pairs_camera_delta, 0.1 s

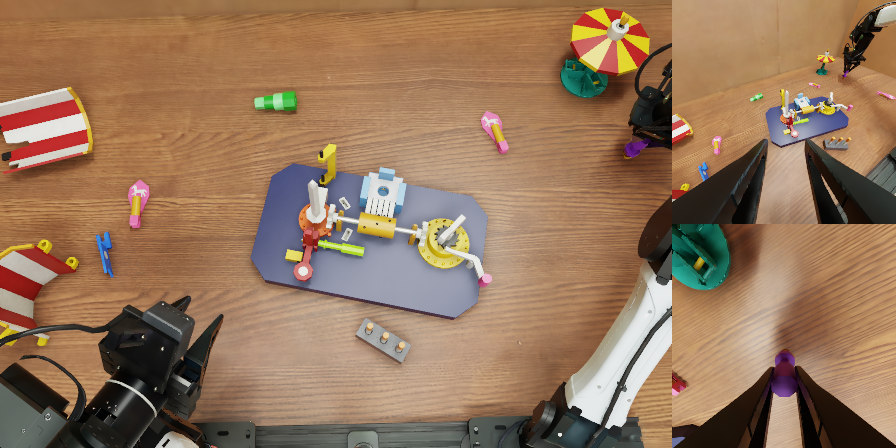R 491 -135 910, 4 24 97, 90 42 -14, 21. L -146 99 608, 43 -62 65, 88 46 -14, 39. Camera 886, 0 -33 -94

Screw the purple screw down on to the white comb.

R: position x=-13 y=-11 z=-28 rotation rx=+1.5 ry=-1.0 rz=-4.6 grip=-21 | L: position x=+0 y=+0 z=+0 rotation rx=+0.1 ry=+0.0 rz=+0.0 grip=+1
